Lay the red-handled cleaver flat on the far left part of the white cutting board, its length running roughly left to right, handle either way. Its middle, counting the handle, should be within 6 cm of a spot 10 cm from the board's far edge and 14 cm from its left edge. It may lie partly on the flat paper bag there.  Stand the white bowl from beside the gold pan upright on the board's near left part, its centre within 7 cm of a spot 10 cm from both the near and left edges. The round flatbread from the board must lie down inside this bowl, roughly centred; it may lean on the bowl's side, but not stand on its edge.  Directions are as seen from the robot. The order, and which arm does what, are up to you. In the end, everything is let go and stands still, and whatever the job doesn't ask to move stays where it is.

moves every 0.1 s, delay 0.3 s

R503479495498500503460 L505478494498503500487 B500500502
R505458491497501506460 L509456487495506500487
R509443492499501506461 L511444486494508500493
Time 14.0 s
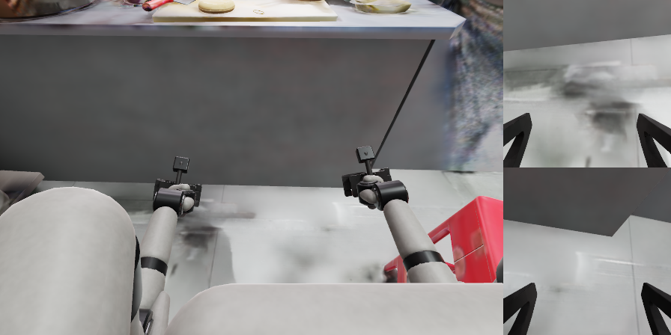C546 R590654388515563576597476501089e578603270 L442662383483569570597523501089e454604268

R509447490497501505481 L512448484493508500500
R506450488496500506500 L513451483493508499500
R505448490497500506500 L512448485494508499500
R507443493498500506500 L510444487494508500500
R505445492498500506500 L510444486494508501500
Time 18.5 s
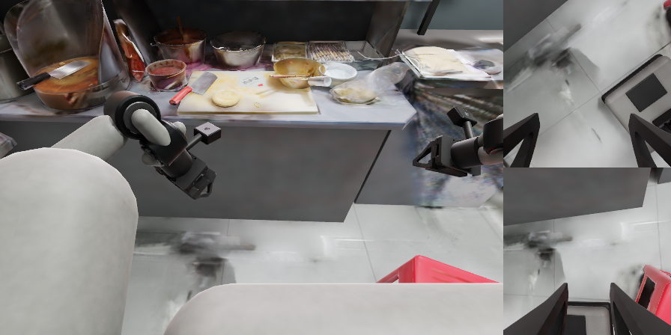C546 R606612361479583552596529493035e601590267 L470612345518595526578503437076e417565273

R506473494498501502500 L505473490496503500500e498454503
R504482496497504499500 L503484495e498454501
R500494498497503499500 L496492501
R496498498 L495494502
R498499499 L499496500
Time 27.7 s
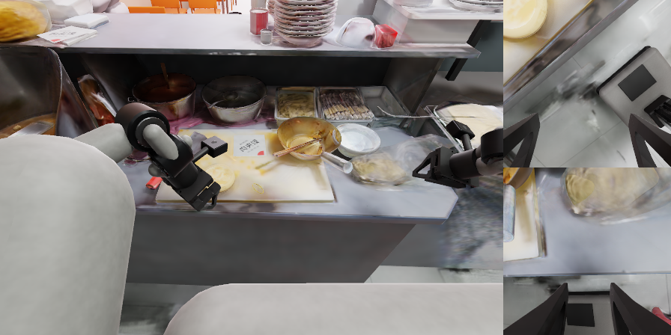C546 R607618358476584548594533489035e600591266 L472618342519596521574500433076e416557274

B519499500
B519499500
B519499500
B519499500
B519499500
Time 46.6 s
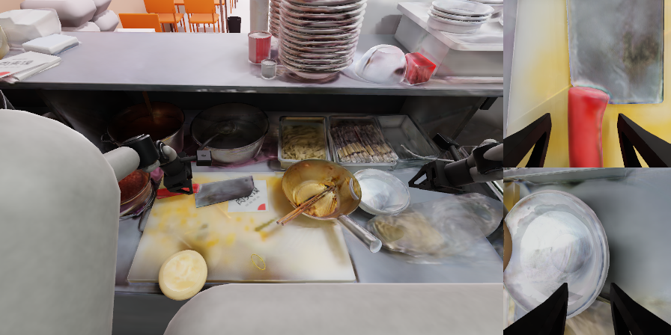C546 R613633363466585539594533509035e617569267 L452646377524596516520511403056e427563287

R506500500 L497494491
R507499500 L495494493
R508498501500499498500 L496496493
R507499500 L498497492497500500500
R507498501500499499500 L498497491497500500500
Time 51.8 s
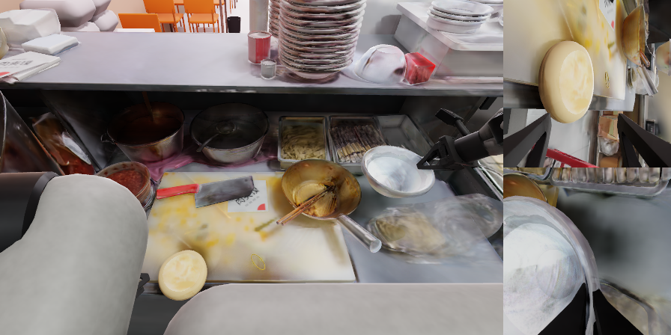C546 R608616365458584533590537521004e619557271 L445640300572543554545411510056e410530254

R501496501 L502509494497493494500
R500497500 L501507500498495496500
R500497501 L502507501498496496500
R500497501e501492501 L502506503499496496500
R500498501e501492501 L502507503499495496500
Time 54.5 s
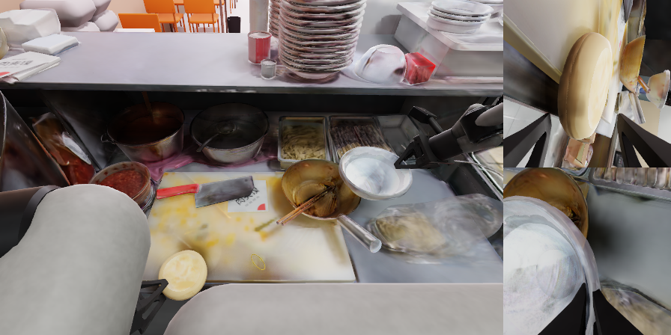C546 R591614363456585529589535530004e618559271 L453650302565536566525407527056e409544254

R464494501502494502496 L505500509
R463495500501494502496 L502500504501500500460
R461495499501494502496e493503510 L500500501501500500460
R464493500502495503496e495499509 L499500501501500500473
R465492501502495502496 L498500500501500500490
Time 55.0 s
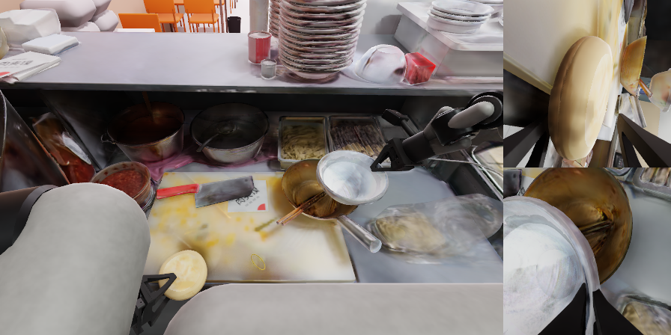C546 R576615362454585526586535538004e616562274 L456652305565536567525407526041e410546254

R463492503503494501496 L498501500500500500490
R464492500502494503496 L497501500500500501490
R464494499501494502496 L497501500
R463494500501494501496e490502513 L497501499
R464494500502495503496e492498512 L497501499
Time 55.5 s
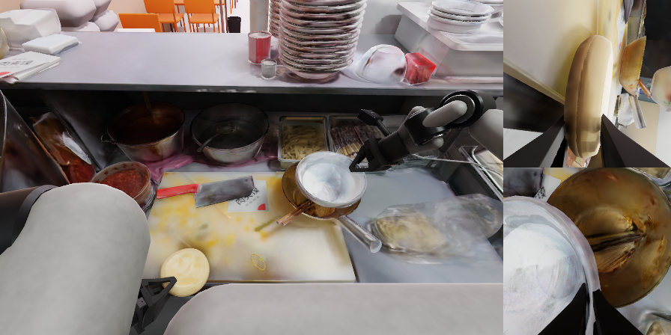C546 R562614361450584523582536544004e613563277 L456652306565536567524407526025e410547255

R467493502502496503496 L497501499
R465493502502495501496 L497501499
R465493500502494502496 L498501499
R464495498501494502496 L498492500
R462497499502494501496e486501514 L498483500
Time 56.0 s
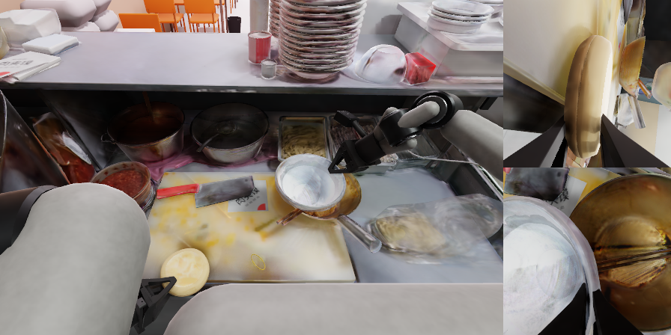C546 R548614360449583521579536550004e610565282 L456652306565535567524406526025e410547254

R466496500502495502496e489497513 L500483501
R468496501502496501496 L493479505500501500491
R466496503502496500496 L486473508499502500492
R465496498501495502496 L488476508499502500493
R465498496501495502496 L488475510500502500494
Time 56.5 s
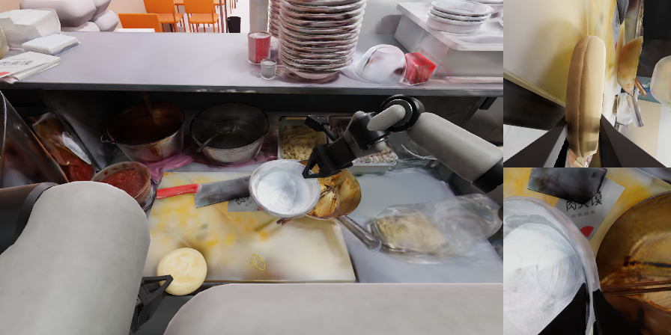C546 R533616359447583517574536556004e603567288 L454647306565537566526407526021e410541255

R467501499501497500496e483501513 L487471509499503499504
R467501497501496500496e485498513 L486474510
R465498498501496502496 L482474512501502500500
R464498501502497501496 L482474508500503499500
R466499498501497501496 L482477507
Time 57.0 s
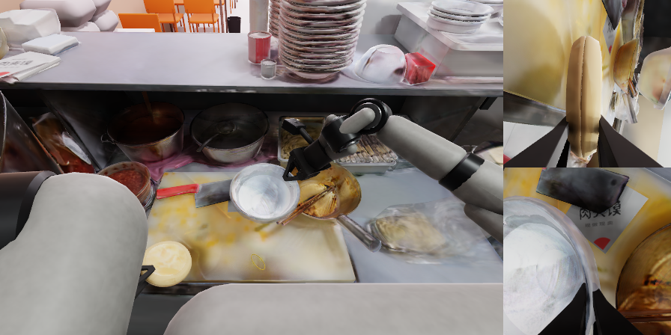C546 R518619355446583512570537561004e596570292 L444637309566542562531409527020e410530255

R465500495501496502496 L478479507501503500500
R466501498501496501496e481499512 L476481504499503498500
R466502497501496501496e481497512 L476483504500503499500
R465499497501496501496 L475483503500503500500
R466497500502497502496 L477485501500504499500
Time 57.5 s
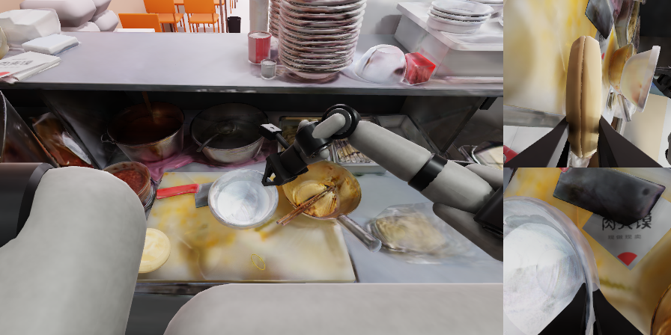C546 R506622354446583510568537563004e588572297 L432629312568543559533410528020e411524255

R467499498502496501496 L477486502500503500500
R475498496501497501496 L489491500
R479496498 L494493498
R480496499501498501496e489493507 L493493499500502497500
R478498497500497502496e489492508 L491492501500502499500
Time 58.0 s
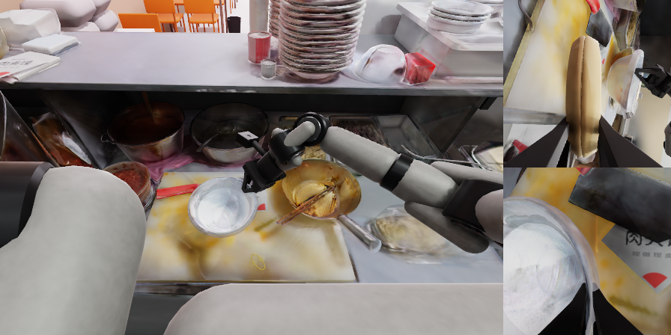C546 R494626352446584507566537566004e581572300 L418623314569546556537411527020e411522256

R481495498500497502496 L495493501
R481492499501498503496 L499494499500502497500
R482493498501498502496 L497494500
R483494498501498502496 L499495500
R484495497501497501496e492493505 L500495500499502498500
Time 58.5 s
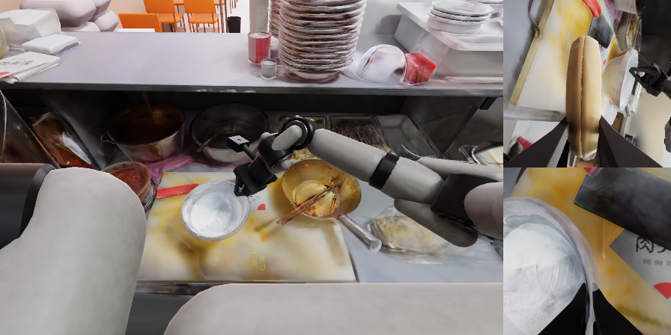C546 R490627352447584507566536566004e577571302 L413621314570546555538411527020e411522256

R484495498e492491506 L499496499
R486493499 L500495500
R486490499500498503496 L504497499
R488492498500498503496 L507497499
R489492497500498503496 L507497500
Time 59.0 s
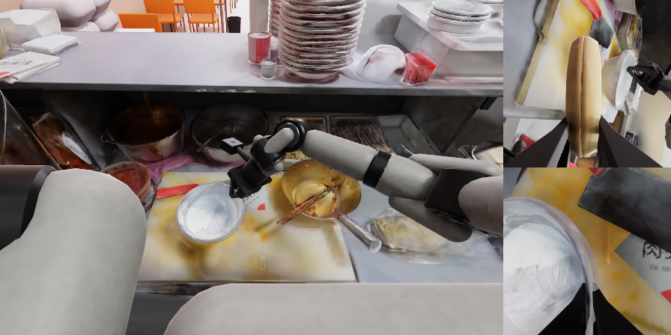C546 R488629352448585507565535568004e575570303 L409620314570547554538412527020e411523257

R490492498 L506497500
R490493498 L505498500
R492494498 L504498500
R495495499 L503498500
R498497500
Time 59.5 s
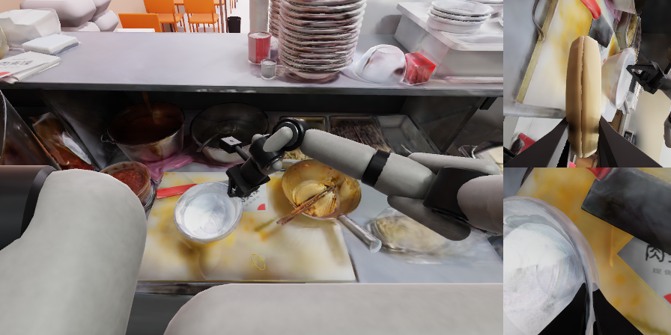C546 R486628352446584506564536568004e574569304 L410620313571546553537411527020e410523257

R498497500
R498497500
R499498500
hold
hold
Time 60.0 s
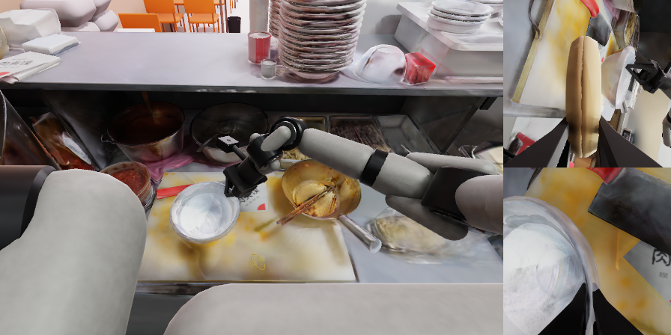C546 R485627351445583506563537568004e574570304 L410620314572545553537411527020e410524257

hold
R487505497
R474511493
R474511491
R475516487498500498496
R474518490499500497496
R477514492e479499502
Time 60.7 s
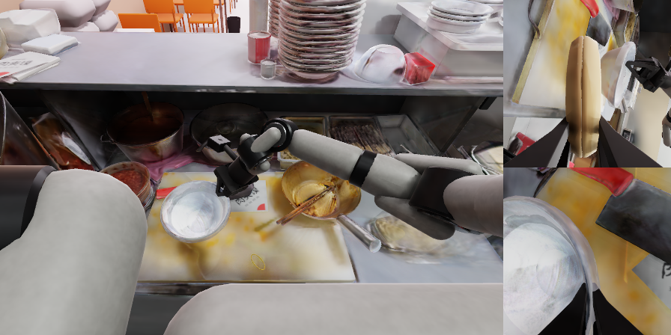C546 R476628349444582506562537569004e568571305 L410620314572545553537411527020e410524257

R478514490e480499501
R481519493498500499496
R485518495
R491517493498500499496
R499518495
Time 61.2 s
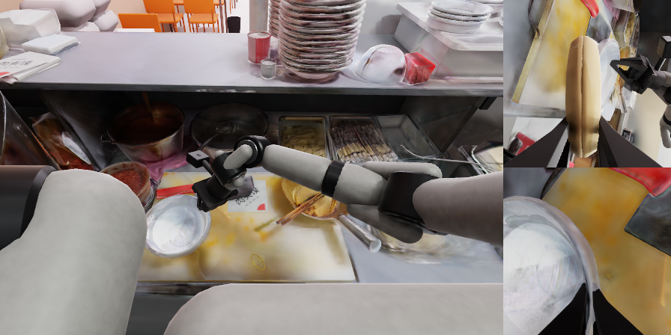C546 R466635347446584506563536569004e559573305 L410620314572545553536411527020e410524257

R501519497
R501513497499499499531
R500506496499499499531
R501504496499499499523
R503505497499500499506
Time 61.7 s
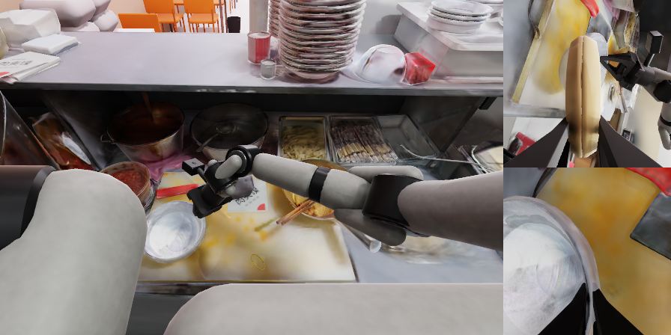C546 R463642346446584505563536568007e554574305 L410620314572545553536411527020e410524257

R504506497
R504506498
R504505498
R503503498
R502501499
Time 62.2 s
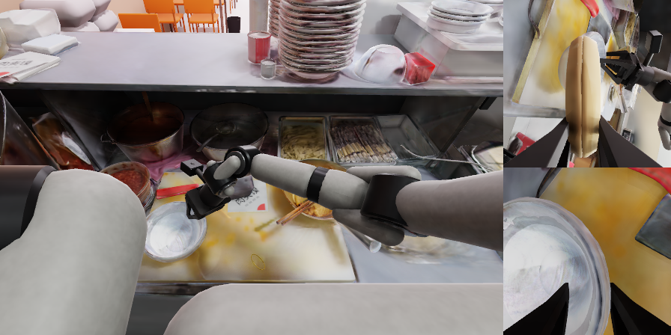C546 R462642346446584504563537569034e553574305 L410620314572545553536411527020e410524257

R510488499
R518476499
R525470501
R531470507e529478507
R533467509e532459512
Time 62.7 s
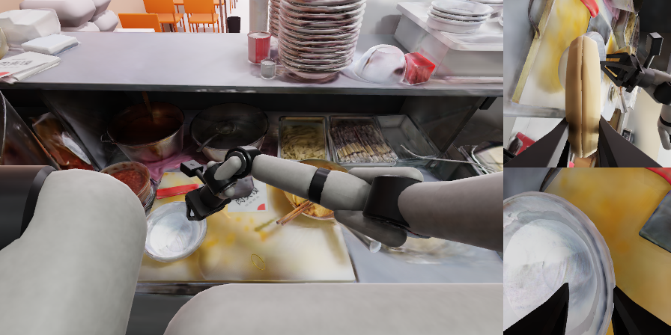C546 R463638343445584503561538569034e557572305 L410620314572545553536411527020e410524257

R537465512
R527476513502501498500
R514492508e509487502
R505500502
R505501501
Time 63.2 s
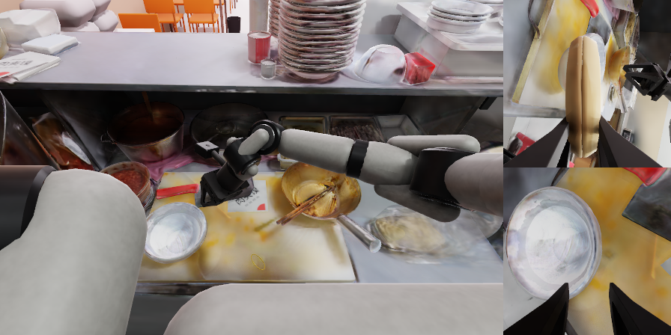C546 R476623346446584504562537569034e568562308 L410620314572545553536411527020e410524257

R504498504
R503498503
R503499502
R503499502
R501499501
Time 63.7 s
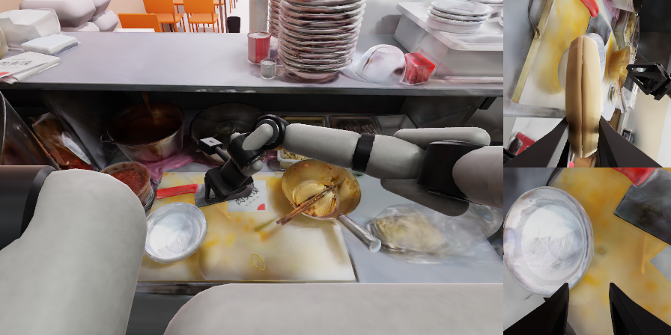C546 R477624346447585503562537569034e570560308 L410620314572545553536411527020e410524257

hold
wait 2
L514500506
L528500511
L526499512
L523499513
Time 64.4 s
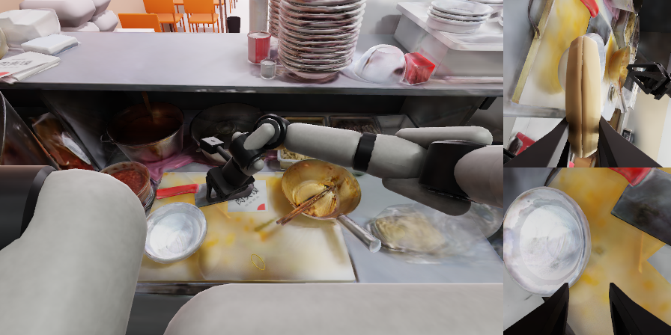C546 R477624346447585503562536569034e570560308 L411620314572545553536411527020e411523257

L525501514
L525499512
L525499512
L527501513
L526500512
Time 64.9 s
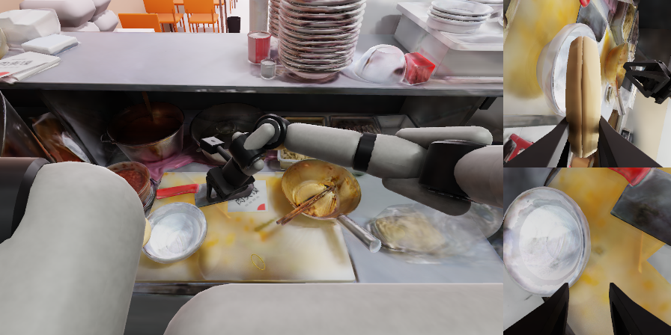C546 R477624346447585503563536569034e570560308 L428620319573544552536410527020e411522256

L525502512
L527504513
L526502512
L518512510
L512524509
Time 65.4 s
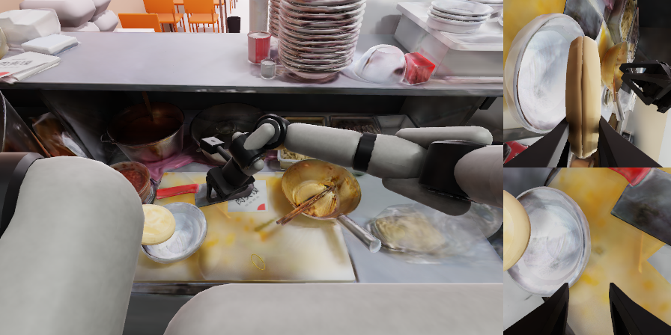C546 R477624346447585503563536569034e570560308 L439621324572546552537411527020e411523256

L508527506
L505525503
L500523502
L499521502
L501512501500500501517
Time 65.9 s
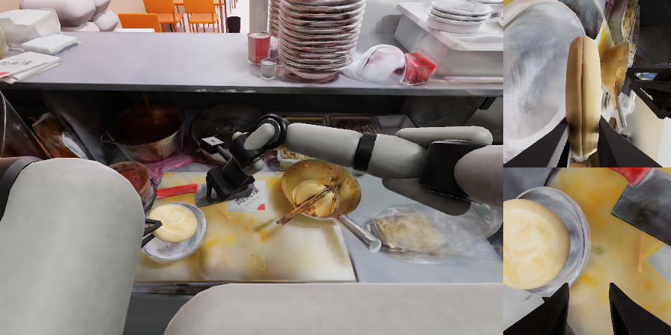C546 R477624346447585503563536569034e570560308 L449629328573544553535410527020e409531258

L500503501500499501517
L497497501500499502510
L496496500
L491494496
L486493492
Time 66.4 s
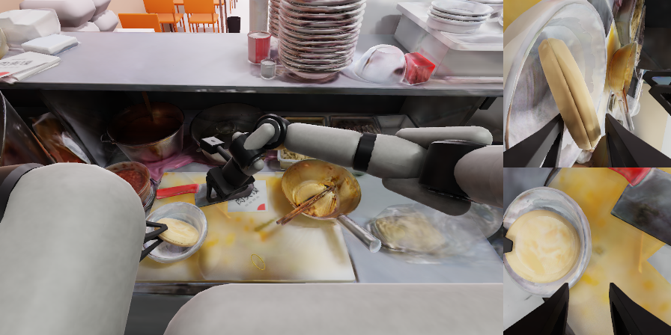C546 R477624346447585503563536569034e570560308 L449634329572544553535410526035e409537258

L481489488
L479485487
L477479483
L477475482
L475473481
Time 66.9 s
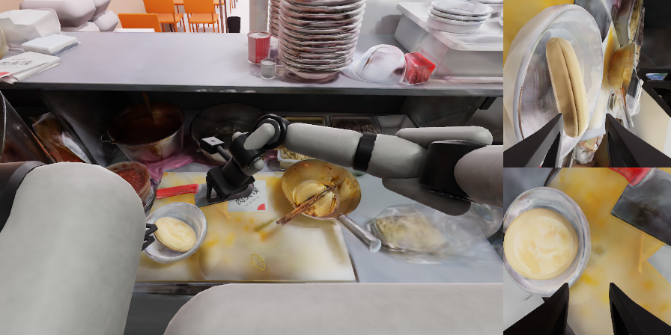C546 R477624346447585503563536569034e570560308 L443630325571545554536410526035e410529257

L475472482
L485483489e505486490
L495494496e501497493
L502498504
L502498504
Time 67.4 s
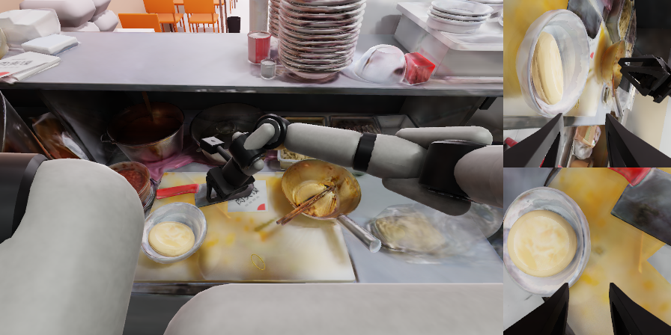C546 R477624346447585503563536569034e570560308 L432618316571545554536411527035e412518254

hold
hold
hold
hold
hold
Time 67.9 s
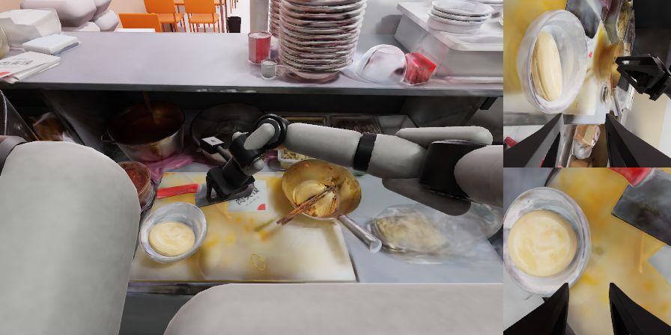C546 R477624346447585503563536569034e570560308 L432617317571544554536410526035e412517253

hold
hold
hold
hold
hold
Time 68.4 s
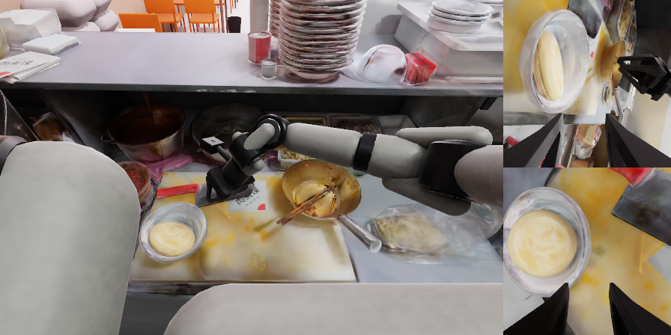C546 R477624346447585503563536569034e570560308 L432618317571545554536411527035e412517253

hold
hold
hold
hold
hold
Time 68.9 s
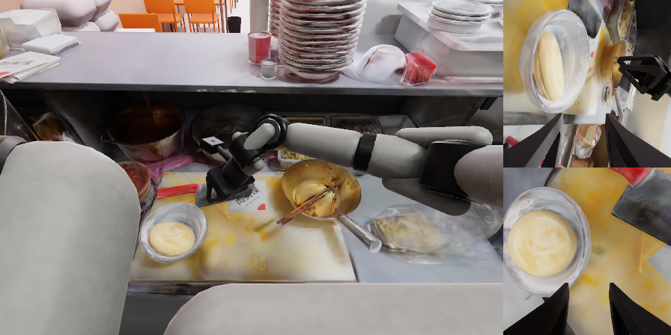C546 R477624346447585503563536569034e570560308 L432618317571545554536411527035e412517253

hold
hold
hold
hold
hold
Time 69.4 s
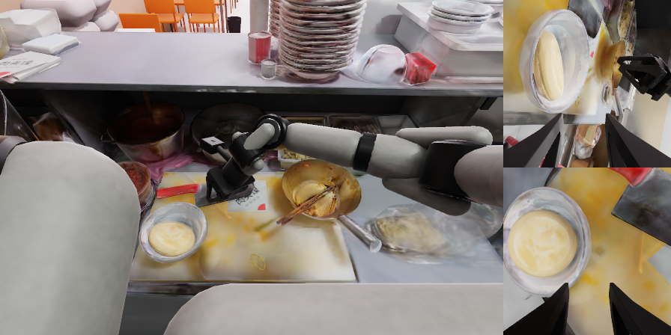C546 R477624346447585503563536569034e570560308 L432618317571545554536411527035e412517253

done
